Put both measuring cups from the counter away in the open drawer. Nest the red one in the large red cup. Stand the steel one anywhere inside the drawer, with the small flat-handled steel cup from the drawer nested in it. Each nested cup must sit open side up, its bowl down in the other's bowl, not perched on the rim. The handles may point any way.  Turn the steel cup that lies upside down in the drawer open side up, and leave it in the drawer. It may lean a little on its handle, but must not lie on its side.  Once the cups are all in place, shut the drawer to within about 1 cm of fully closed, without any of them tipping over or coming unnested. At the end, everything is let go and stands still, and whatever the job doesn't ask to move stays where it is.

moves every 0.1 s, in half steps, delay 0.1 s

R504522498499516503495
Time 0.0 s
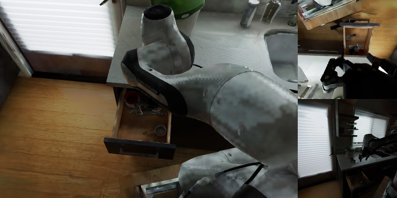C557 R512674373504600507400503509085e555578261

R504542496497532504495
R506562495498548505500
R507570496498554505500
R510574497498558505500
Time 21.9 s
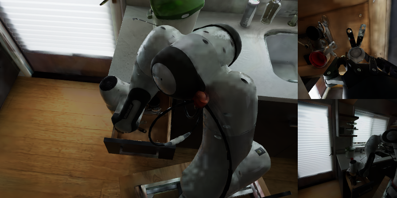C557 R477748370512599502472506404062e528590332

R499538507505504497490
R500530509505502497490
R500526509505502497490
R503524510505502497490
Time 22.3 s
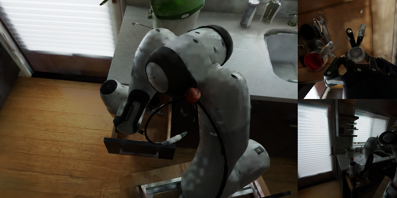C557 R477753370512599502472505404062e525594336

R502524508507504496490
R502524508508504498490
R501518506508502498490
R503512505505502497490
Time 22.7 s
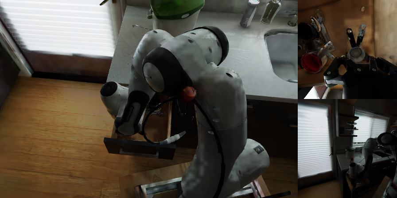C557 R477757370512599503472506404062e524596337

R504506507505502497490
R504502509505502497490
R504500509505502497490
R505502506505502497490
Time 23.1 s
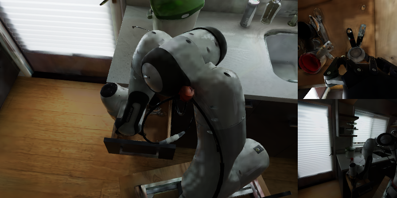C557 R477757371512599502472506404062e523596338

R504502504505502497490
hold
hold
hold
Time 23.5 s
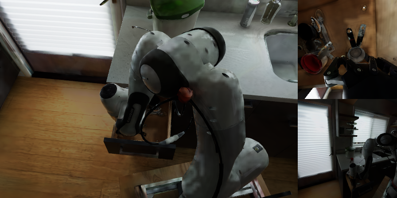C557 R477758371514599505471508405062e522597337

hold
hold
hold
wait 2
R500500500500500500514
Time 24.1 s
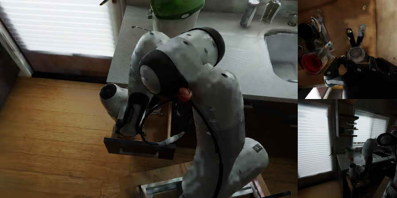C557 R477757371514599505471509405062e522597337

R500500500500500500508
R500500500500500500508
hold
R501454502
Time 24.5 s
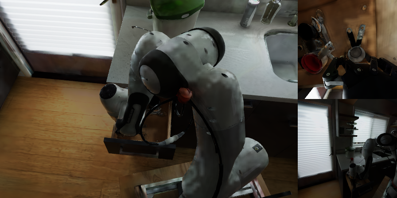C557 R477757371514599505471509405070e522596337

R501410502500502500500
R506378508503510501500
R518360509504516500500
R533368513506526499500
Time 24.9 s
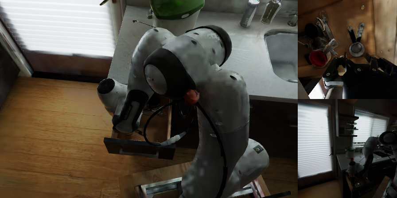C557 R474749374512599506467510406070e525592333

R543384514506534499500
R546402517509540500500
R546414520510546502500
R544420521510550502500
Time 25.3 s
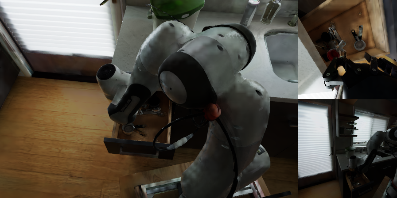C557 R477732380511599511451515414070e532583323

R543422523511552504500
R542422526511554504500
R543422528511554504500
R541426529511554504500
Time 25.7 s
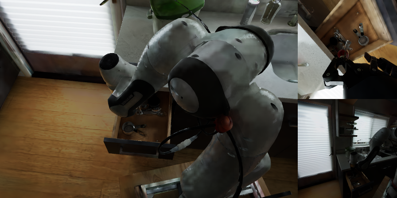C557 R480722386511598515431518430070e536580316

R542428530511554504500
R540434536511554504500
R540438540511554504500
R539446547511554504500
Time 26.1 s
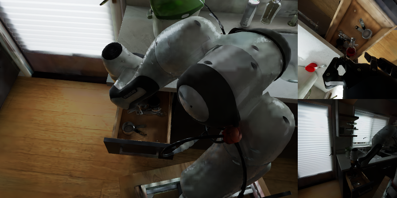C557 R485712393512597520414520452070e540577311

R540454554510554502500
R543462559510554502494
R544468565510552502494
R545478572512552501495
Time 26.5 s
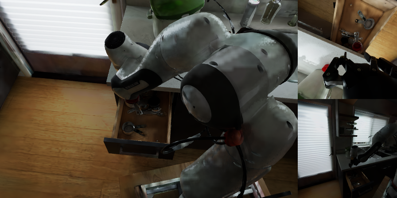C557 R490705402514596523404519479066e541577310

R545486576512552501500
R545498581510552502500
R542506584510552502500
R541508587510554502500
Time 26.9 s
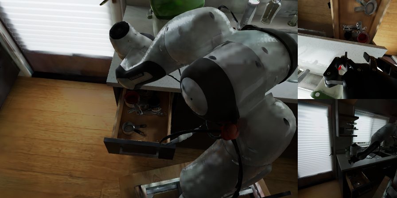C557 R496701413518595527402517506064e542577313

R542510589510554502500
R540510589508552503492
R540510589509552504492
R541510591511552504495
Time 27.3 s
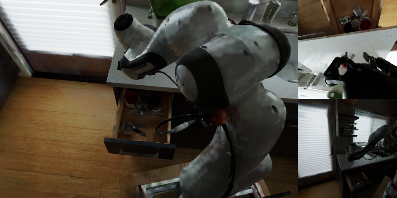C557 R502701426522593529406512533059e541580320

R541510591510552502500
R538510584510550502500
R531510576507544501500
R525510564505538502500
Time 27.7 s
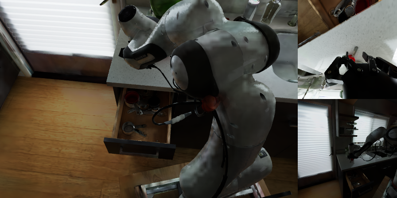C557 R508701439526592530418505556057e539584327

R516510541502526499500
R514510533500520500500
R513508527499518498500
R514508524499518498500
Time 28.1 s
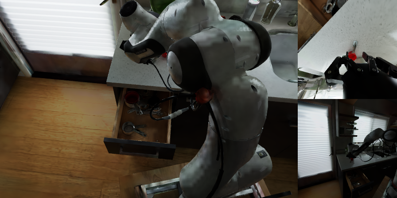C557 R511701446528591530426501567057e538587332

R513508521499516498500
R512508519497514499500
R511508517497514499500
R510508515497514499500
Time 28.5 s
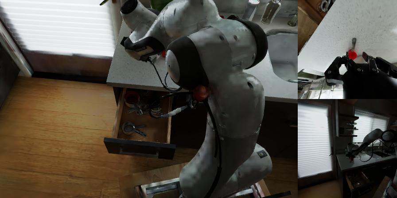C557 R512701450530591529431499572057e538588334

R509510513497512499500
R506510508496510497500
R504510503495506498500
R502510499495504498500
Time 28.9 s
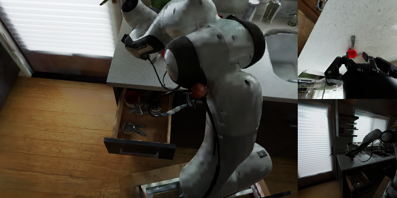C557 R513701452531590529435498576057e537589336

R502508495495502498500
R502508495495502498500
R502508495495502498500
R500508496495502498500
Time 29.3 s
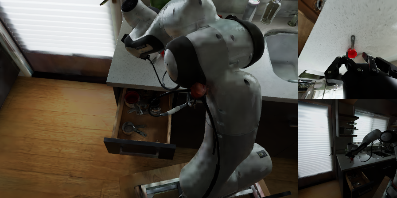C557 R514701452531590529435498576057e537590336

R498506496
R496504496
R496502496
R496500497
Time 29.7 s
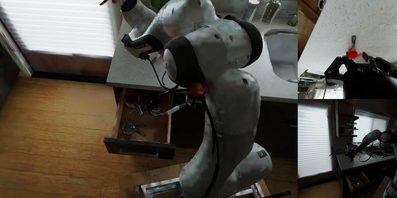C557 R514702452533590527436500577057e537590337

hold
hold
hold
hold
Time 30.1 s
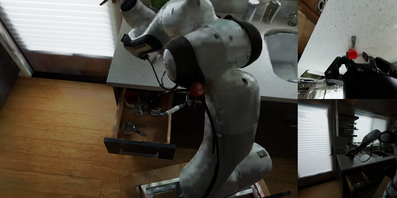C557 R514702452532591527436500577057e537590337

R498528496498498501490
R495550494500496500490
R493566495500496500492
R492556497
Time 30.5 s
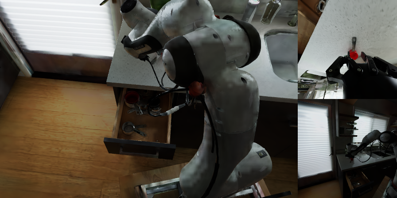C557 R513705451533591526436501577046e536591338

R499550503503498501494
R505540511504498500494
R509532513507500501495
R511528517509500500500
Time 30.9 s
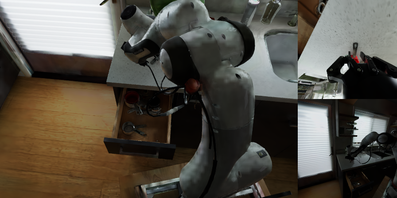C557 R513713450532592524435503576040e535594341

R511524517509500500500
R509522518509500500500
R508522516509500500500
R508520516509500500500
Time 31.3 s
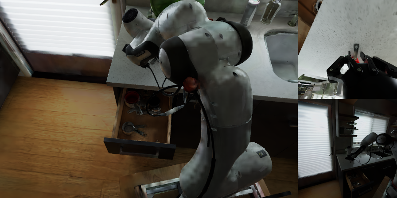C557 R514716451532592524434503575040e535595342

R506520517507502501500
R505514515507502501500
R503508514507502501500
R503504514510502502500
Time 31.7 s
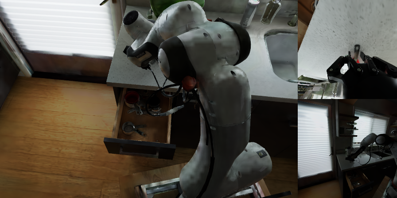C557 R514719451532592524434504575040e535596343

R503502514510502502500
R504502512510500502500
R504502512507500501500
R504504507505500502460
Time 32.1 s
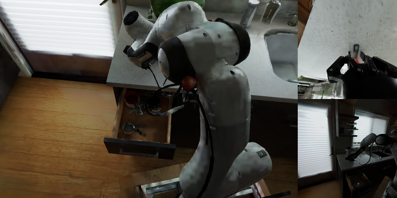C557 R514719452532591525435502576040e535597344

R503504501503500501460
R502502499503500501463
R503500496500500500473
R502500495500500500483
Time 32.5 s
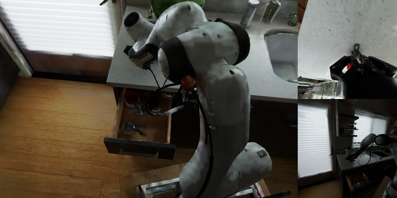C557 R514719453532591527435500576018e535597344

R502500495500500500483
R502500495500500500483
R502500495
R502500495
R502500495
R502500495
R502500495
R500500496
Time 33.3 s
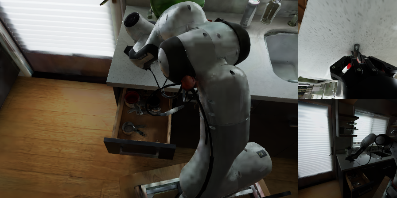C557 R515719453532591528435500576017e535597344

hold
hold
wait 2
R489464474494490501490
R479426450488480504490
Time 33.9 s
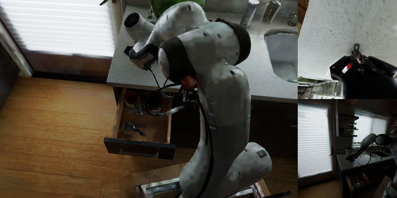C557 R515719453532591527435500576017e535596343

R469414428483472506490
R464410415479468508490
R471424416480470505490
R473446411480468505490
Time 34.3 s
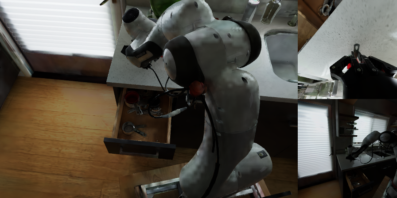C557 R510711445526593526426502568017e537590336

R471464407479464506490
R474474412479466506490
R471474411479464506490
R470472412478464509490
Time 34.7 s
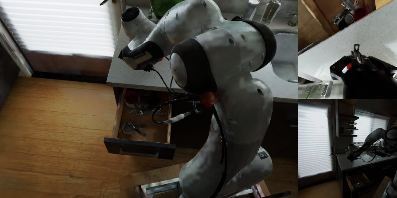C557 R505707432521596521417506556017e540584328

R470472417479466508490
R469470415479464508490
R467468411479462508490
R468468418481464507490
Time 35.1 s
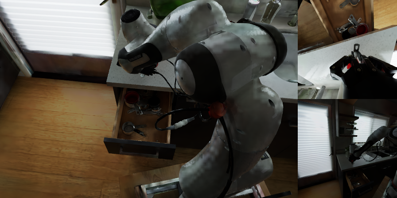C557 R500705420514598514409507541017e541581322

R469468415479464508490
R468466413479464508490
R469468419481466507490
R466468419482464509490
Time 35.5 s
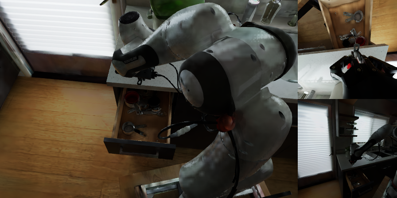C557 R495704407509599506403507525017e542578315

R464468415480462510490
R464468419480464510490
R463480418480462510490
R460490415480462510490
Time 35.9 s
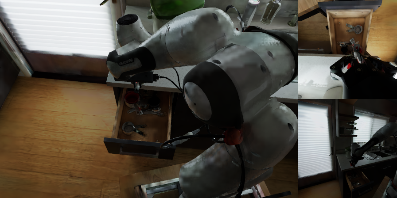C557 R491702395506600499401506509017e543576309

R466492436484470508490
R471514447486472507490
R473534455487472509490
R478530469488478508490
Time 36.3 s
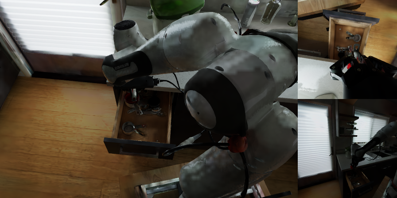C557 R488705385505600492400504495017e542576307

R476548483491482509490
R474564497493486508490
R475576504494486510490
R475588513493486508490
